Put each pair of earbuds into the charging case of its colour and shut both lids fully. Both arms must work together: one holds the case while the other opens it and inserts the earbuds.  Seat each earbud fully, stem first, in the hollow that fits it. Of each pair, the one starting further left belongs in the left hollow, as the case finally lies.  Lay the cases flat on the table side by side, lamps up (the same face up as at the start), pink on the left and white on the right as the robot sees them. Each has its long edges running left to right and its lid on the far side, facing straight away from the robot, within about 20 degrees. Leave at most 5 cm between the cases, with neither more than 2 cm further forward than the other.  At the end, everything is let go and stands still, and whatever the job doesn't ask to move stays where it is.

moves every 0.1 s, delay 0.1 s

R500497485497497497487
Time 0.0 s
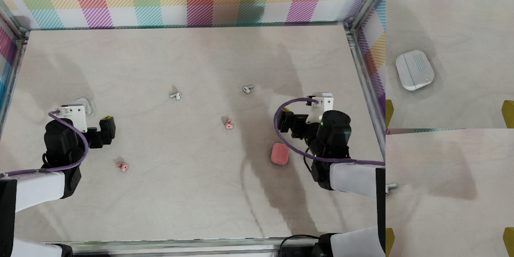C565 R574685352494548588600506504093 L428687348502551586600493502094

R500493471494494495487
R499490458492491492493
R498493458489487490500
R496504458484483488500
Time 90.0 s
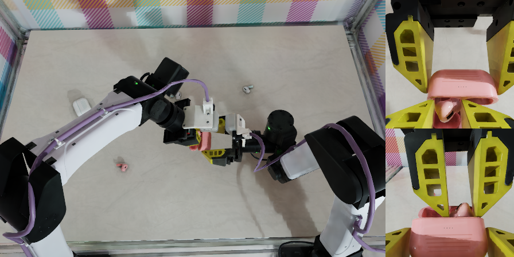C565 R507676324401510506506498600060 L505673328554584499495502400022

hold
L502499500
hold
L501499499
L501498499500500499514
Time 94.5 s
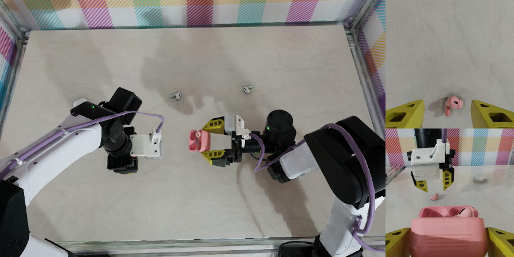C565 R506676323401510504504498600060 L461690318508600502510502401039

L470498489496497511500
L471498488495497511500
L472498488495497511500
L473497488495497511500
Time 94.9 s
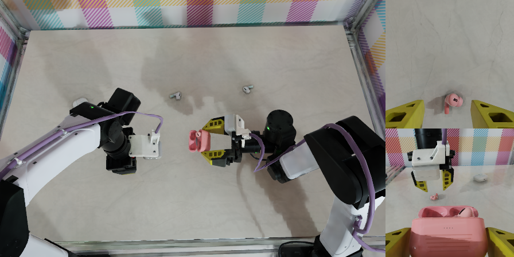C565 R506676323401510504504499600060 L460690318508600502511502401039

L475498487495498510500
L481498486495499509500
L487499487495500506500
L491501489495500504500
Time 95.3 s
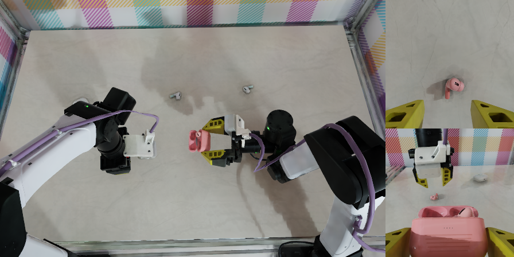C565 R506676323401510504504499600060 L455689317501600502514502401039

L495501492496500502500
L498501495
L500501498
hold
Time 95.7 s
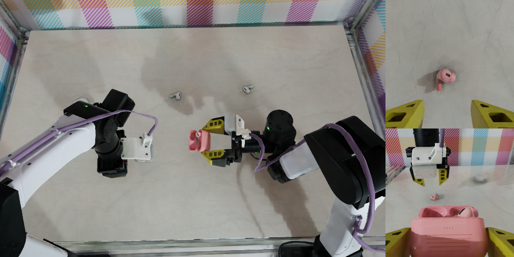C565 R506676323401510504504499600060 L453689315498600498514499401039

hold
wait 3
L501510502
L501517503
L501519505501499500500
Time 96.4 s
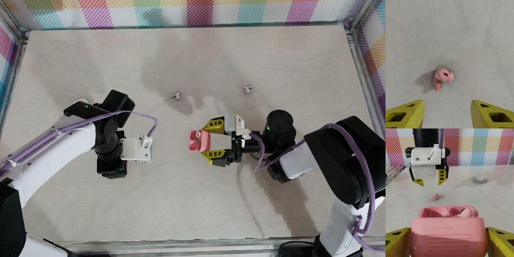C565 R506676323401510504504499600060 L453689314498600498514498401039

L503519509
L504519510
L504519509
L503518509
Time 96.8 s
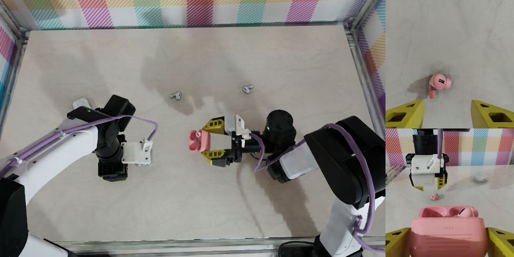C565 R506676323401510504504499600060 L452694313498600497514497401039

L503515509
L503515509
L503515508
L503516507
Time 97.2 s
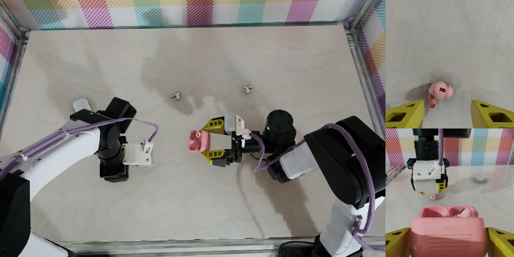C565 R506676323401510504504499600060 L452696314498600497514498401039

L503513507
L503510507
L503508507
L503508506
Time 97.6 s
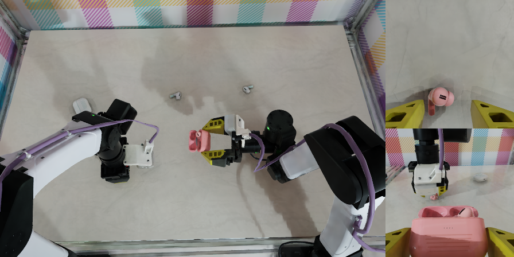C565 R506676323401510504504499600060 L452698314498600498514498401039

L502508506
L502508505
L502506504
L502503503
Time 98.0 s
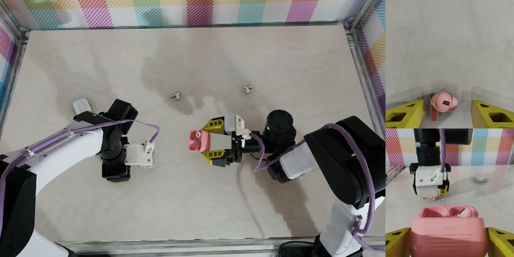C565 R506676323401510504504499600060 L453700315498600498514498401039

L501501502
hold
hold
hold
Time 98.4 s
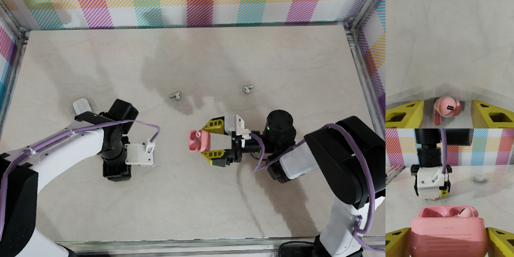C565 R506676323401510504504499600060 L453700315498600499514499401039

hold
L500501500
L500502500
L500502500
hold
L500500500500499500494
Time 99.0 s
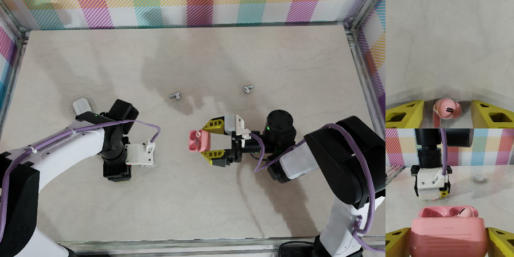C565 R506676323401510504504499600060 L453701315498600498514499401039

L500500500500499500494
L500500500500499500488
L500500500500500500488
L500500500500500500488
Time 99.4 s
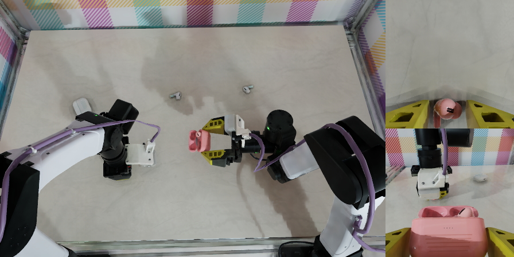C565 R506676323401510504504499600060 L453701315498600499514499401028

L500500500500500500488
L500500500500500500488
L500500500500500500494
L500500500500500500494
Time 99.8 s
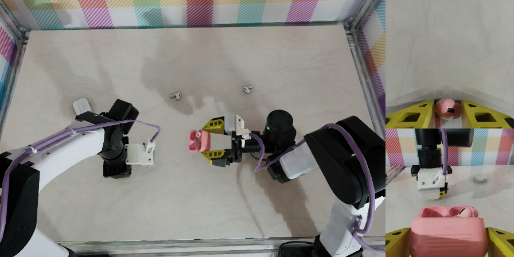C565 R506676323401510504504499600060 L453701315498600499515499401022

L500500500500500500494
L500500500500500500504
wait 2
L500493500
L500486500
L500473500
L500460500500498500500
L503453503501490499500
